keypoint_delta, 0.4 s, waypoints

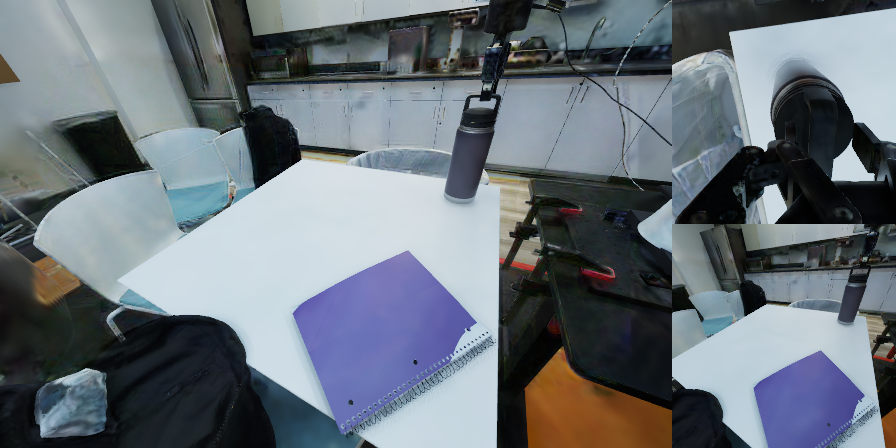R 347 120 640, 2 100 -1, -60 0 -80, 48. Camera 400, -4 59 81, 100 7 0

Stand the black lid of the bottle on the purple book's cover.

R497505506491501501499501506
